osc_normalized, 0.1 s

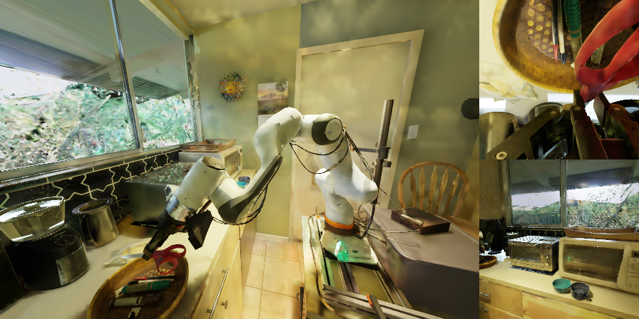R 597 515 370, 56 27 -78, -33 94 9, 18. Camera 197 759 733, 36 -91 -22, -93 -36 -3

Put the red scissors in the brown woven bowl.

[-0.001, 0.004, -0.072, 0.001, 0.002, 0.012, 1.00]
